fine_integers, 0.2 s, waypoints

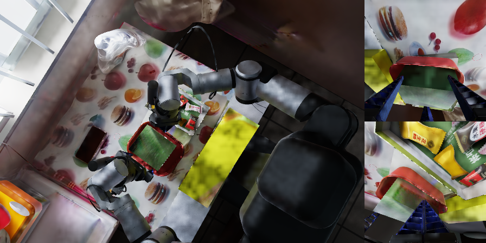R 416 30 123, -9 39 -92, -78 -60 -18, 3. L 431 196 128, -16 -16 -97, 98 -10 -14, 103. Camera 330 31 1302, 4 -6 -100, -86 -51 0
41631,2967,12319,-25270,11979,3605,337,43136,19620,12823,22980,21000,-3517,10340

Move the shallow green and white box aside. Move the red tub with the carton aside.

41716,361,12319,-26418,10576,3169,200,42908,19376,15475,22963,21011,-3488,10340
